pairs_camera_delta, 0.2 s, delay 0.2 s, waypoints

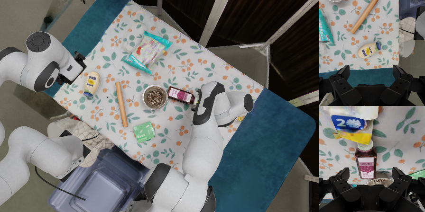R 178 -28 1278, -50 -5 86, -33 93 -14, 85. L -353 -138 1082, 0 15 99, -64 76 -12, 85. Camera 1367, 0 -15 -99

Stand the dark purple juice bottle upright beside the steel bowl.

R: position x=+0 y=-13 z=+14 rotation rx=+1.0 ry=-2.8 rz=-0.7 | L: position x=+0 y=+0 z=-1 rotation rx=-0.5 ry=-0.6 rz=+0.3
